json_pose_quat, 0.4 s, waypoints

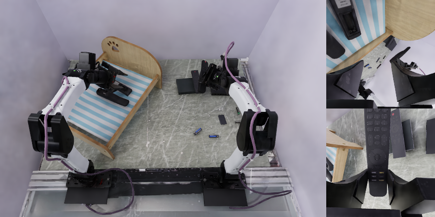R 447 -226 172, 70 33 -64, -6 -86 -51, 39. L 411 172 218, 56 -46 -69, 59 -36 72, 60. Camera -168 -15 958, 50 -1 -86, 1 -100 2
{"right": {"position": [0.447, -0.226, 0.172], "rotation": [0.233, -0.896, 0.128, -0.356], "gripper": 0.039}, "left": {"position": [0.411, 0.172, 0.218], "rotation": [0.365, 0.811, 0.432, 0.150], "gripper": 0.060}}

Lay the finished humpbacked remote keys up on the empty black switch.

{"right": {"position": [0.469, -0.280, 0.146], "rotation": [0.113, -0.938, 0.076, -0.318], "gripper": 0.000}, "left": {"position": [0.424, 0.192, 0.195], "rotation": [0.222, 0.843, 0.468, 0.144]}}
